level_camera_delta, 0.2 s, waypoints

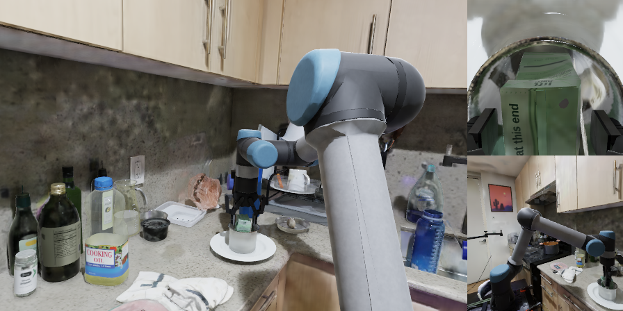R 56 373 915, 0 100 0, 100 0 8, 57. Camera 475, 1 17 99, 100 -6 0

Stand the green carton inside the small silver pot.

R500450500501498500501
